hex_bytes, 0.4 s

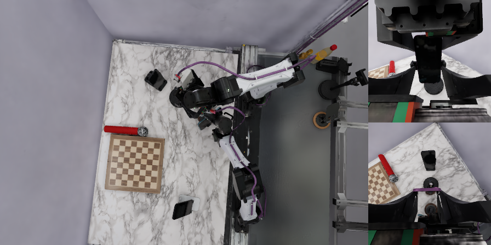R -6 805 206, -67 61 43, 57 4 82, 71. L 17 860 183, -79 -21 58, 58 8 81, 78. Camera 1054, 0 100 8, 100 0 0

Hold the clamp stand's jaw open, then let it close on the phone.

7987FE8367F8805804A808017FC7FB7E67F0811016
